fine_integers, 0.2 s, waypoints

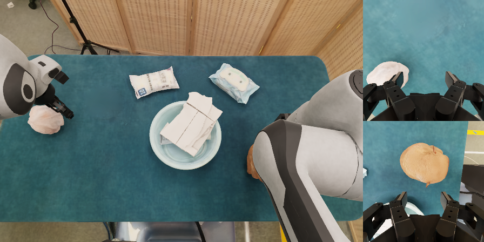R 388 -261 274, 0 -1 -100, -100 -7 0, 59. L 511 403 172, 0 -1 -100, -52 -86 1, 75. Camera 229 -11 849, 36 1 -93, 6 -100 1
38758,-26105,27379,22909,-21413,54,5935,51093,40260,17218,30194,-8380,-44,7457

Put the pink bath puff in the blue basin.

38757,-26105,27377,22909,-21410,55,5920,51778,46456,16526,30278,-8407,-99,8151
